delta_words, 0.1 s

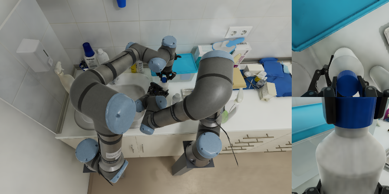R 118 946 649, 55 44 71, 79 0 -61, 69. L 113 835 643, 0 100 1, 92 0 -38, 35. Camera 1015, -1 85 52, 100 1 0

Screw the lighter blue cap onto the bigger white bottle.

R right 0 tipaway 0 close 40 L down 5 cw 1 close 35
